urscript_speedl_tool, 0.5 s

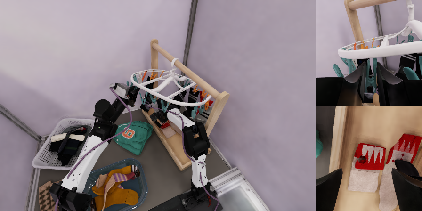R 30 818 604, -23 85 48, 71 -18 67, 81. L -110 441 522, 52 -33 79, 86 19 -48, 16. Camera 916, 0 73 68, 100 0 0

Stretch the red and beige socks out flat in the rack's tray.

speedl(in_tool([-0.005, 0.014, 0.029, 0.09, -0.12, 0.21]), a=5) # right
rq_move(0) # right
speedl(in_tool([-0.004, 0.003, 0.001, 0.00, 0.00, 0.00]), a=5) # left
rq_move(220) # left
